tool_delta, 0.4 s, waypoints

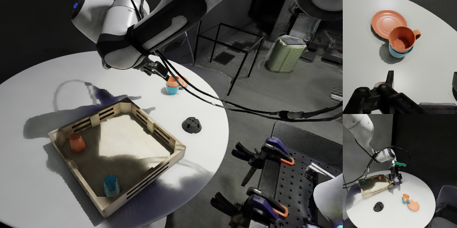R -3 415 645, 58 73 37, 72 -25 -65, 79. Camera 542, 7 68 73, 100 -10 0

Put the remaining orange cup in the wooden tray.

R524475538494524512501
